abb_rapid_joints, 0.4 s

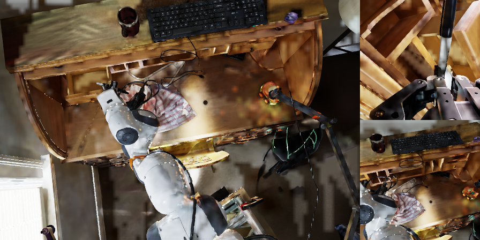R joints 9 19 -15 -113 -42 187 -2, 777 11 311, 81 -3 -59, -39 73 -57, 10. Camera 291 -42 1385, 19 -12 -98, -54 -84 0
MoveAbsJ [9.3,19.0,-15.2,-112.6,-41.6,187.5,-1.9], vmax, fine, tool0;
g_MoveTo 10.1;

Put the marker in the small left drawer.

MoveAbsJ [-1.6,32.4,3.9,-92.8,-40.7,181.2,-16.2], vmax, fine, tool0;
g_MoveTo 0.0;
